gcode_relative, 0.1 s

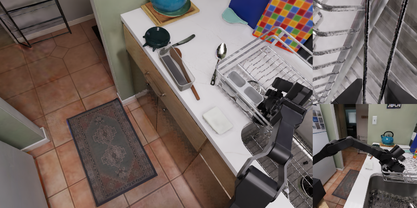R 594 293 290, 51 57 -64, -57 -34 -75, 14. Camera -9 150 982, 25 42 -87, 87 -50 1

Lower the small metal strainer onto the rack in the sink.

G91 G1 X1.4 Y2.0 Z4.2 A-0.1 B-1.5 C0.3 S11.2
